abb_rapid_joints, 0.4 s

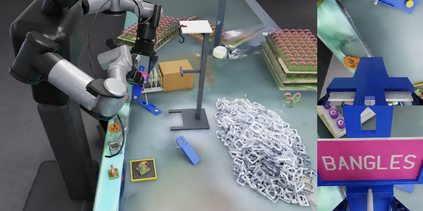R joints -67 -37 68 -123 -45 67 -55, 299 94 180, 25 56 -79, 91 -41 0, 44. L joints -62 67 -47 -106 103 84 -28, 318 135 236, -16 -32 -94, 91 -41 -1, 83. Camera 384 -1032 962, 1 78 -63, 100 -2 -1
T_ROB_R: MoveAbsJ [-66.7,-36.9,67.9,-123.5,-45.5,66.7,-55.4], vmax, fine, tool0;
T_ROB_R: g_MoveTo 43.7;
T_ROB_L: MoveAbsJ [-62.3,66.8,-46.6,-106.2,102.9,84.2,-27.9], vmax, fine, tool0;
T_ROB_L: g_MoveTo 82.9;

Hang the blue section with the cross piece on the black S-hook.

T_ROB_R: MoveAbsJ [-66.6,-36.9,67.8,-123.5,-45.5,66.6,-55.4], vmax, fine, tool0;
T_ROB_R: g_MoveTo 31.3;
T_ROB_L: MoveAbsJ [-62.1,66.8,-46.6,-106.6,102.6,83.9,-28.1], vmax, fine, tool0;
T_ROB_L: g_MoveTo 81.0;
